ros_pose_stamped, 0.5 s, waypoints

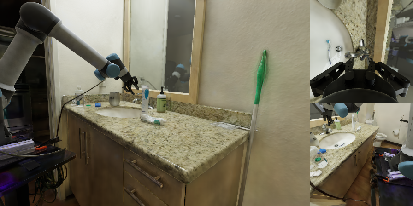R 722 -259 141, 59 -26 -76, 70 -30 65, 43. Camera -273 -846 222, 91 39 -15, 40 -92 4
pose: {position: {x: 0.7221, y: -0.2587, z: 0.1414}, orientation: {x: 0.783, y: 0.517, z: 0.185, w: 0.291}}
gripper: {position: 0.0431}

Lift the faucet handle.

pose: {position: {x: 0.7308, y: -0.2649, z: 0.1523}, orientation: {x: 0.780, y: 0.514, z: 0.197, w: 0.298}}
gripper: {position: 0.0432}
